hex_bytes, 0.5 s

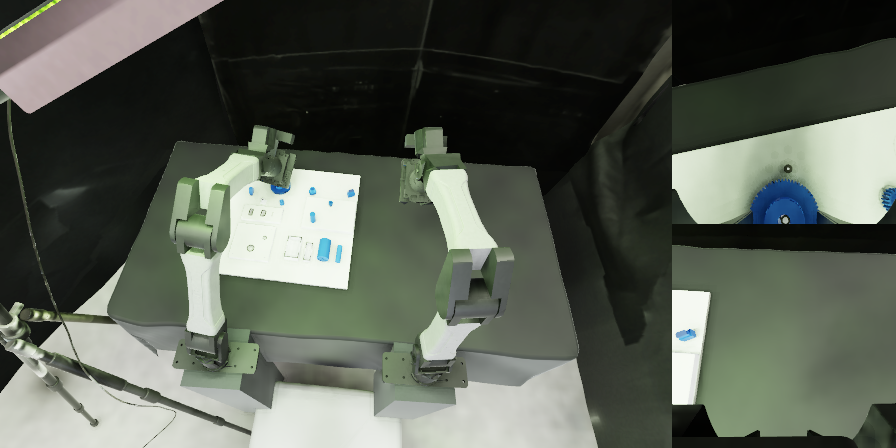R 204 780 538, 2 87 50, 100 1 -6, 40. L -166 898 690, 20 79 58, 94 0 -33, 53. Camera 932, 1 86 52, 100 -1 0

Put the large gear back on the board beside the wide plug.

80080080080080080077487F7F776F805810801FFF
